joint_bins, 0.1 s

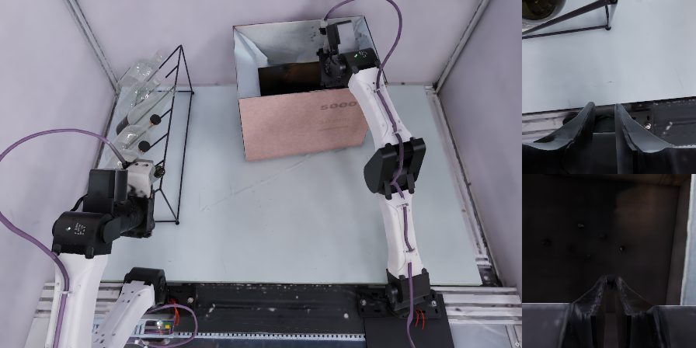R joints 17 140 150 -55 5 5, 577 -144 200, 70 12 -70, 16 -99 -1, 8. L joints -4 40 60 -77 1 2, 131 295 206, 56 -6 -83, -12 -99 0, 19. Camera -183 9 954, 51 3 -86, 2 -100 -3

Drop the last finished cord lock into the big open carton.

128 129 130 127 128 128 9 128 128 128 128 128 128 59
